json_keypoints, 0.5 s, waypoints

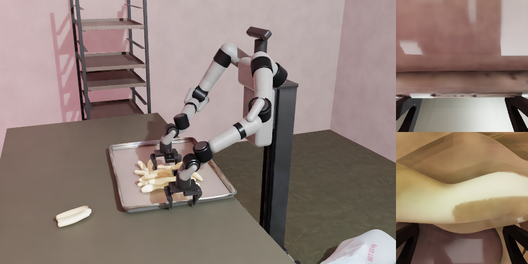R 465 32 22, 3 5 -100, 100 -10 2, 89. L 493 352 23, -2 -17 -99, -100 8 0, 90. Camera 931 1690 836, -33 -88 -34, -94 35 0
{"right": {"points": [462.2, 25.4, 142.3, 410.8, 37.2, 21.4, 519.7, 26.5, 23.6]}, "left": {"points": [494.6, 371.7, 141.2, 438.2, 356.0, 23.0, 547.3, 347.7, 22.7]}}

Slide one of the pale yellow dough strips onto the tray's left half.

{"right": {"points": [461.9, 61.4, 145.9, 407.2, 77.3, 27.0, 516.3, 70.2, 26.0]}, "left": {"points": [494.7, 372.9, 140.9, 438.3, 356.8, 22.8, 547.3, 348.0, 22.5]}}
